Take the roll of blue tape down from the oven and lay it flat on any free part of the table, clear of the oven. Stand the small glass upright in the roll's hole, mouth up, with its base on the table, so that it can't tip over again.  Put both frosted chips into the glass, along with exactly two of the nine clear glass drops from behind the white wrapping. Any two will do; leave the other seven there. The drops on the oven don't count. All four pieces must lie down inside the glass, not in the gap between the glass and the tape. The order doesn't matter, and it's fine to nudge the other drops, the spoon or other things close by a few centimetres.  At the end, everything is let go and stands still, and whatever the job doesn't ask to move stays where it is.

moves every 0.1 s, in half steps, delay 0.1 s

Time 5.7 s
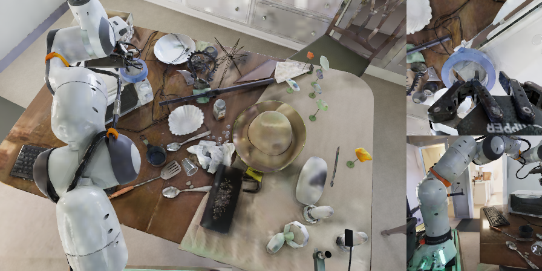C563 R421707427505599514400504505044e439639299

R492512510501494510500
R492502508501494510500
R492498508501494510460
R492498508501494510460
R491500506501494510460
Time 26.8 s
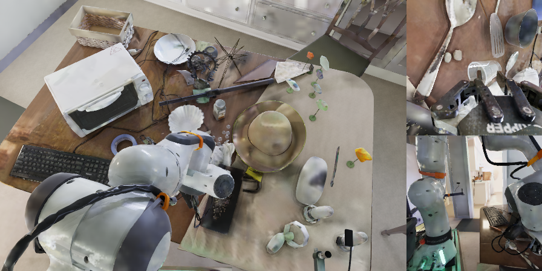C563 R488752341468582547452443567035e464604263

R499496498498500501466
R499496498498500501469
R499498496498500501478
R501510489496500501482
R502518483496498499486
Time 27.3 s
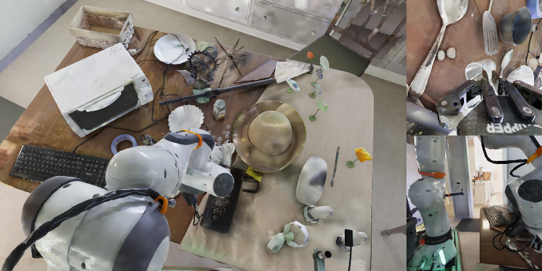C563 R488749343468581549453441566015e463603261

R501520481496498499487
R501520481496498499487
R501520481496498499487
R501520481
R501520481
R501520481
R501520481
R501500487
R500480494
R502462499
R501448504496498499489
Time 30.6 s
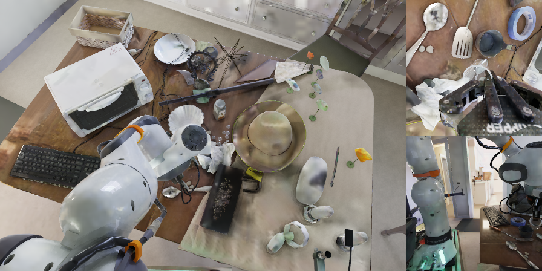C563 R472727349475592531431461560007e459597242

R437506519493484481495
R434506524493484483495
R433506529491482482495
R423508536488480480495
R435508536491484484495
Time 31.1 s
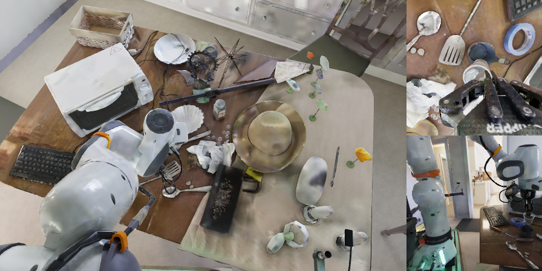C563 R457726351485596522418475552007e456597242

R429512538488484487495
R428514538486482485495
R418514541483480482495
R431514535486484485495
R427514536486484485495
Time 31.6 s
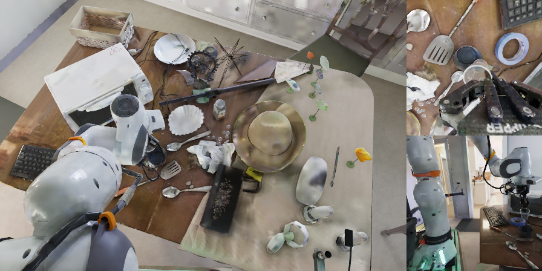C563 R444725355493598517411486544007e453598246

R425516537483482484495
R417516539481480482495
R429516536484484486495
R428528538484484486495
R429540538483482484495
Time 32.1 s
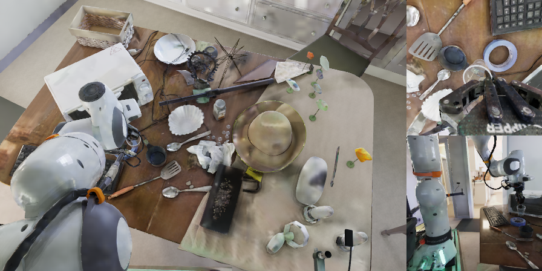C563 R429726360502599510406499533007e449600254

R425548537483482482495
R438544531484486486494
R448550529487490489495
R461552525487492491495
R471552522490492492495
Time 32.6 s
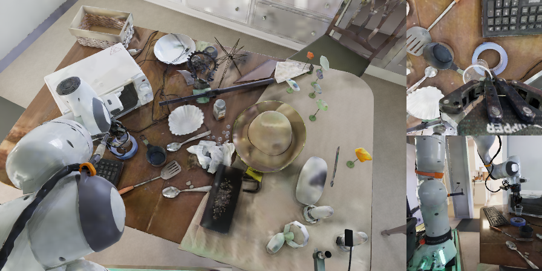C563 R419731363509599506403508525007e445604262

R472548520490494494495
R475544515490496494495
R477538515491496496495
R478534512491496496495
R480530512491496496495
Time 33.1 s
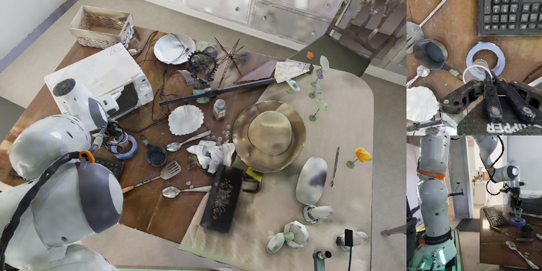C563 R415737365512599504403511521007e442607268

R482530509491498496495
R482530509491498496495
R485528506491498496495
R487524506493498498495
R491520505493500498495
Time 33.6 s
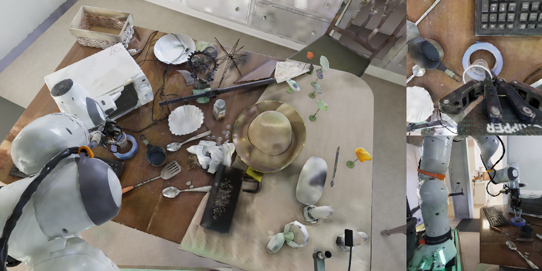C563 R413739366514599503403513519007e441609271

R493516504493500498495
R493514504493500498495
R493514504494500500495
R493514504
R495512504
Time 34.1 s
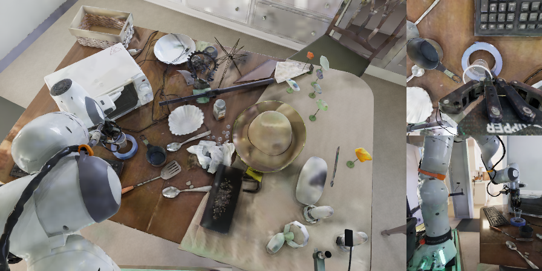C563 R413740366514599502403514519007e440610272

R499508502
hold
hold
R501496498
R501496496
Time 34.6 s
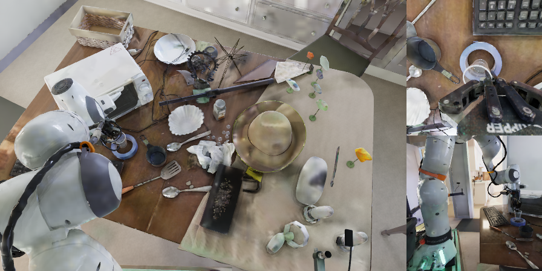C563 R412742367515599501403514519007e440611274

R498496494
R498496494
R498496494
R501496496
R501496496
R503496495
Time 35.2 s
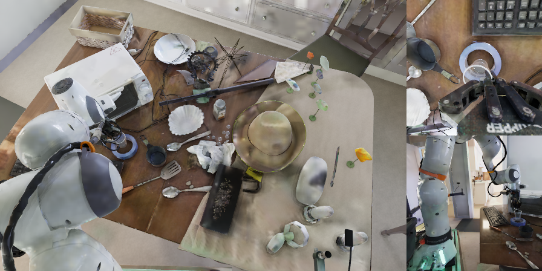C563 R412742367514599501403514520007e440611274

R503496495
R503496495
R503498495
R503500495
R503502495
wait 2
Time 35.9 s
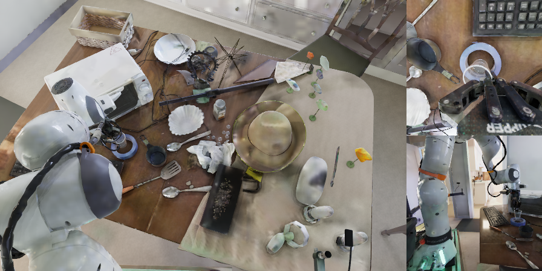C563 R412741366514599501403514519007e440611274

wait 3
R501518504
R502532506
R502538506
R499544511
R495546514
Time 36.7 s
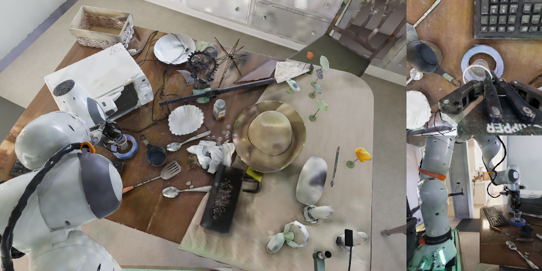C563 R413743365514599500403514519007e440611274

R494544514
R494542516
R494538516
R494532516
R494528516
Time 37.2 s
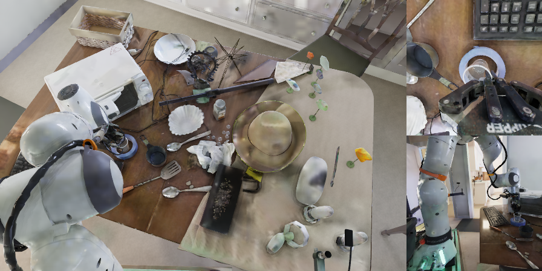C563 R413748365514599499403514519007e440613276

R494524516
R494524516
R494524516
R494524516
R496522516
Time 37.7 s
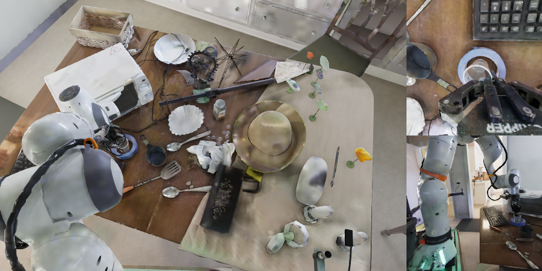C563 R413750365513599499403513519007e440614277

R496520516
R496518516
R494516516
R494516516
R496516516
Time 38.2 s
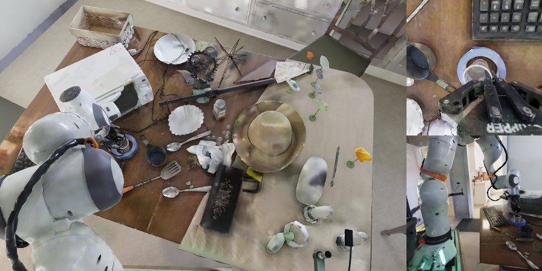C563 R413751365513599500403513519007e439614278

R497512513
R497510511
R498510509
R497510505
R499510502
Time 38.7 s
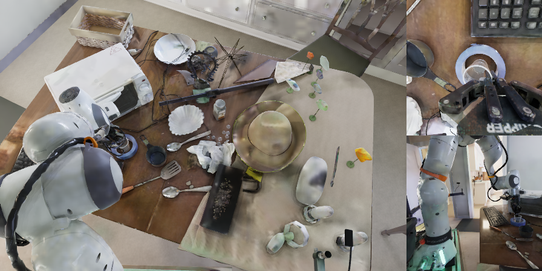C563 R412751366514599501403514519007e439615278

R499510502
R499510502
R499510502499500498518
R499510502499500498518
R499508502498500501517
R499502502500502500508
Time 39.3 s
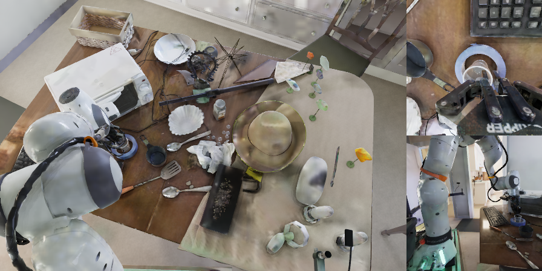C563 R412753366514599501403514518021e439615279

R501494502
R500490500
R499490498
R501492496
R501492496
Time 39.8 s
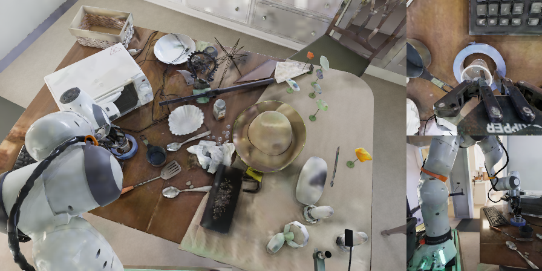C563 R412753367514599501403514519025e438616280

R500492494
R500492494
R502470493
R502448493
R520418482498496501500
R535394470496492501500
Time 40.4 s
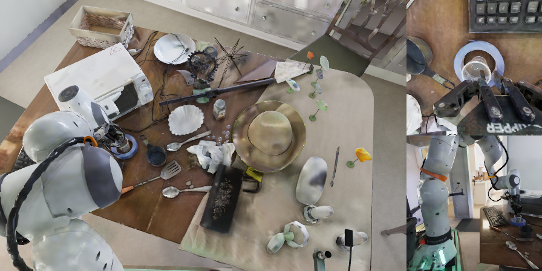C563 R412748369515599503403514520025e440614277

R560414455495482504507
R581444439493474506507
R593476429491470506505
R571496439491476506500
R566502445494476508500
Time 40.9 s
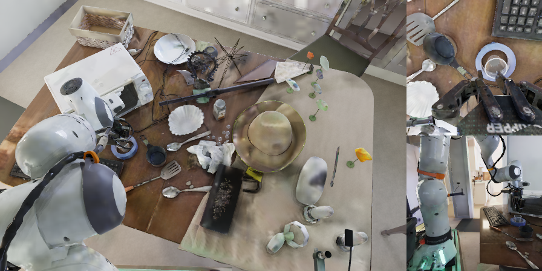C563 R423737363514599502401514509032e444607268

R564504447496474509500
R574504445498470509500
R562502454500476508500
R566500453500474508500
R567500451499472511500
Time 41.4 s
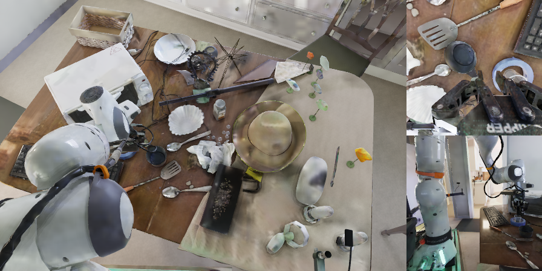C563 R436738356512599501401512495032e449603261

R575500446499470511500
R563498456500476508500
R565498455500476508500
R566498453500474508500
R574500451501470510500
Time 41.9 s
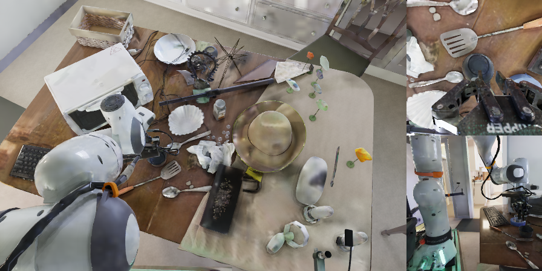C563 R450738348509600500402508480032e453601255

R561498458502476508500
R565498457502476508500
R567498457502472508500
R574498453503470510500
R560498463502476508500
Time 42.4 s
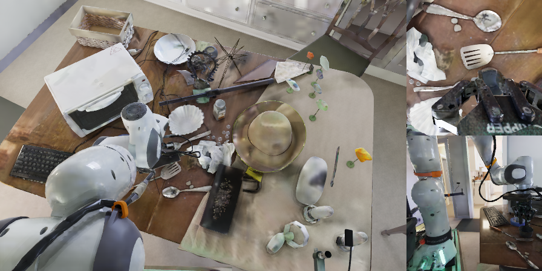C563 R462738341506600499406505467032e455599250

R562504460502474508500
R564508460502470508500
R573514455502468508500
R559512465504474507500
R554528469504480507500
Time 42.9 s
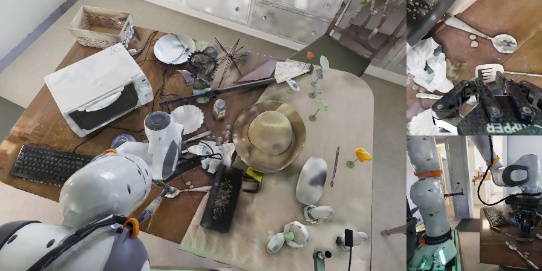C563 R477740333502600498413501451032e458598247

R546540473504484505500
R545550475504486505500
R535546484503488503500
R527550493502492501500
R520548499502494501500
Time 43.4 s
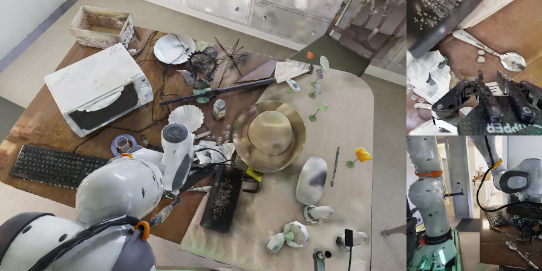C563 R484746328500600499416499446032e460599249

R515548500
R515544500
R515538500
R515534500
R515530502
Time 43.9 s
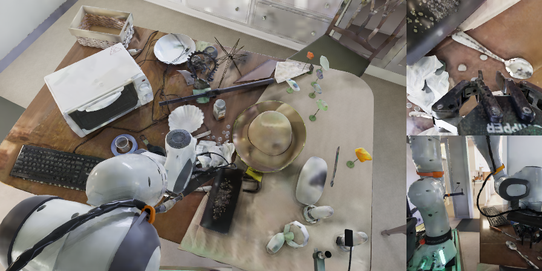C563 R485753327500600498416499445032e461601255

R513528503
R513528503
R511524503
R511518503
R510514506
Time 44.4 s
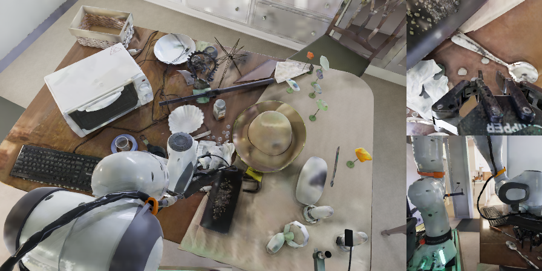C563 R486756326500600498416499445032e461602258

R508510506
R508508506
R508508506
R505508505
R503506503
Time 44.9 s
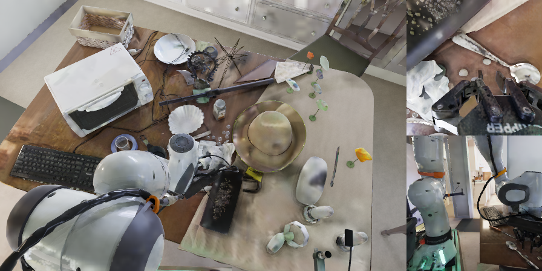C563 R487757327500600500417499444032e461602259

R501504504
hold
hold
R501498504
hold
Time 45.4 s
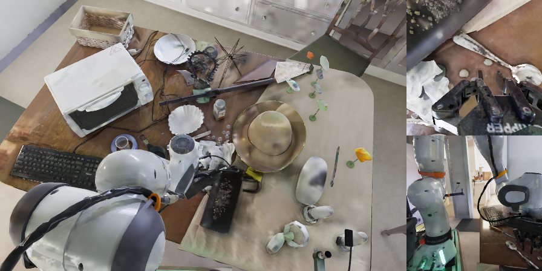C563 R487757327499600500417500444032e462603260

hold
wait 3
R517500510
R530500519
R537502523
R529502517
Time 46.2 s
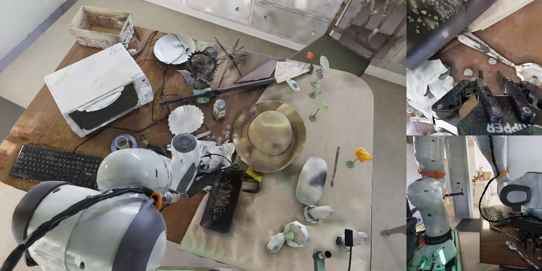C563 R489757329500600501417500444032e462603261

R525504514
R520504511
R518502512
R517500510
R517500508
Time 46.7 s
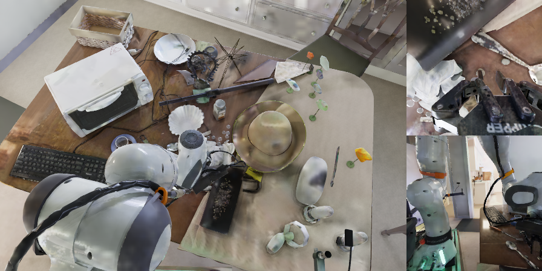C563 R494757332500600501417501444032e464605264

R516500506
R516500506
R512500505
R506500500
hold
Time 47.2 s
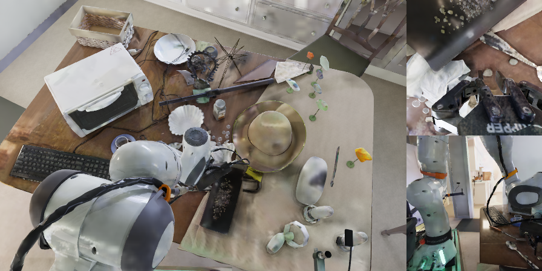C563 R497758335500600501417501444032e464606265

R501498496
R499498496
R499498496
R501498496
R501498496
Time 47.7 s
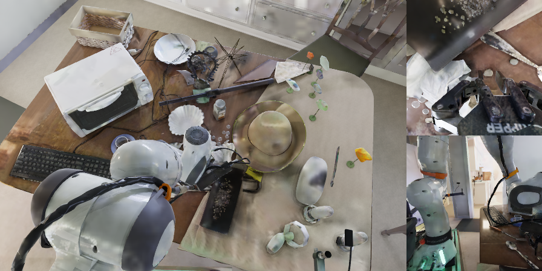C563 R497758335500600500417500444032e465606266

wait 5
R498504501
R496510499
R496516499
R496522499
R496522501
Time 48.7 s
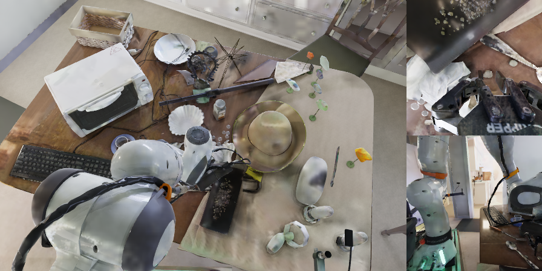C563 R497758334499600499417499444032e465606266

R497520503
R498518507
R499516511
R499516513
R499518513
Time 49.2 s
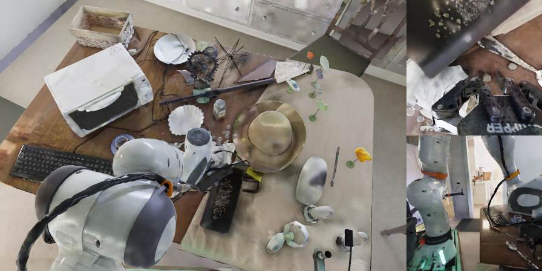C563 R497760333498600498417497444032e465607268

R499516513505500496500
R501514510505500496500
R501510510
R501510510
R500510508
